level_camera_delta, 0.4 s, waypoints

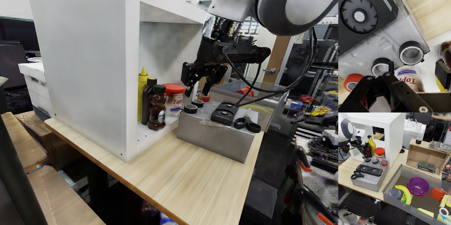R 101 143 496, -11 96 27, -90 2 -44, 62. Camera 313, 4 40 91, 100 -10 0

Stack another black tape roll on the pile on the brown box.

R493554511499500502500
